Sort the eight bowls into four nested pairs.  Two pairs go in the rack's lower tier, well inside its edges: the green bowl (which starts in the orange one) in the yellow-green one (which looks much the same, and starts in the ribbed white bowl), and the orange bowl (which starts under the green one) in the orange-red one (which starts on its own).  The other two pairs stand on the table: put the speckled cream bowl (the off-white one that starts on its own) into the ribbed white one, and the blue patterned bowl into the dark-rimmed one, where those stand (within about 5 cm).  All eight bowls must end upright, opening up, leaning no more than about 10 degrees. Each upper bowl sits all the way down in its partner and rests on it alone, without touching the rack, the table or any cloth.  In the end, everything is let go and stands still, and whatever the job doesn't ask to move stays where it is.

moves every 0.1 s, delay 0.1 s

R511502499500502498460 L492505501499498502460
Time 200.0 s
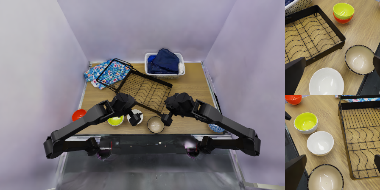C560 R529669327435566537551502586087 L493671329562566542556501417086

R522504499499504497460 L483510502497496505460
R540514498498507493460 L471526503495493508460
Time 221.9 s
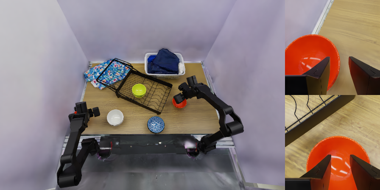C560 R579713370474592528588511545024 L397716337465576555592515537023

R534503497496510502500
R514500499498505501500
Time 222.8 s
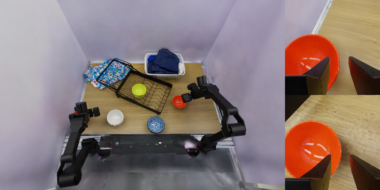C560 R588714369475593527592514537024 L396718338465576555592515537023

L495526507
L497521506
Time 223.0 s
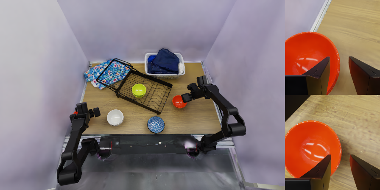C560 R588714369475593527592514537024 L395723339465576554592515537023

L498514504
L499507502
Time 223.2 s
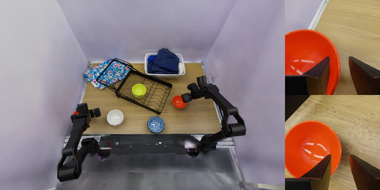C560 R588714369475593527592514537024 L395726340465576555592515537023

L500503500
hold
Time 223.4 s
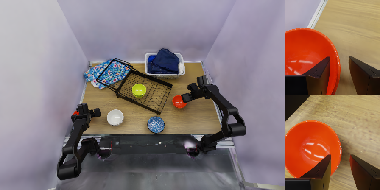C560 R588714369475593527592514537024 L395727340466576555592515537023

hold
hold
L500500500500500500476
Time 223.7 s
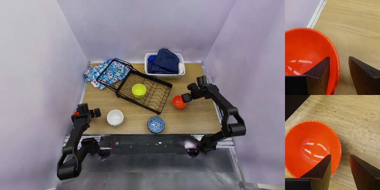C560 R588714369475593527592514537024 L395727340466576554592515537023

L499500500500500500476
L500499500500500500490
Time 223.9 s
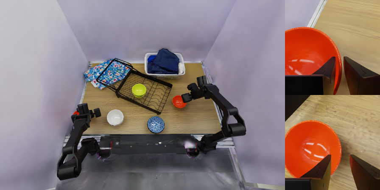C560 R588714369475593527592514537024 L395727340466576555592515537004

hold
hold
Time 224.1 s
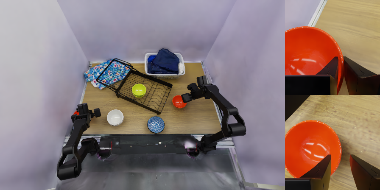C560 R588714369475593527592514537024 L395727340466577554592515537004

hold
L500491500
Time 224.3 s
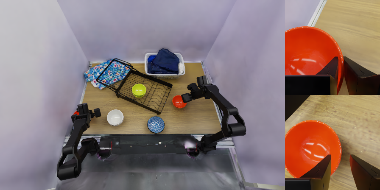C560 R588714369475593527592514537024 L395727340466577554592515537004

L500483500
L509471503501504500496
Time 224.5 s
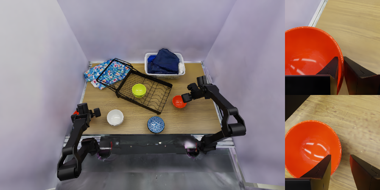C560 R588714369475593527592514537024 L395724340466577554592515537004

L518464505501508500496
L519469505500509500496
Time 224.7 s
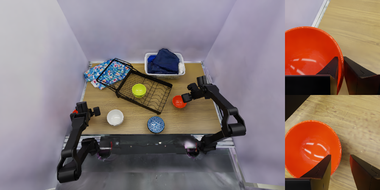C560 R588714369475593527592514537024 L398717341468576557594515532004

L516477505500507500496
L508489502500504500496
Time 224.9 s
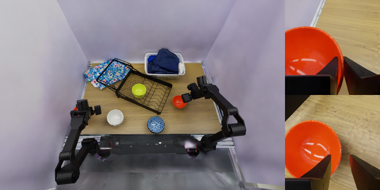C560 R588714369475593527592514537024 L401712342472576558595515527004

L503496501
hold
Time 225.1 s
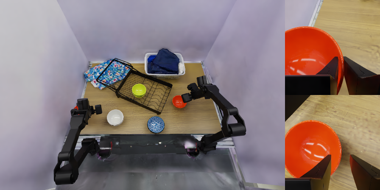C560 R588714369475593527592514537024 L402711342472576559595515526004

hold
hold
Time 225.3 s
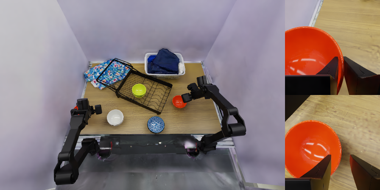C560 R588714369475593527592514537024 L402711343472576559596515526004

hold
R499507502 L510498502500504500496
R499514503 L520496504500508500496
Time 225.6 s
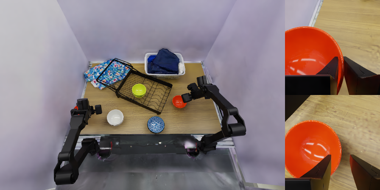C560 R588714369475593528592513537024 L403711343473576559596515524004

R498522503 L539490509500516500496
R497527503 L553486512500523500496
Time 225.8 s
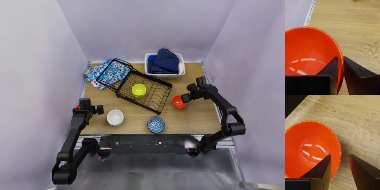C560 R588718370475593528592513537024 L410710344479576561598515515004

R497522503 L562484514500525500496
R498515502 L564484514500525500496
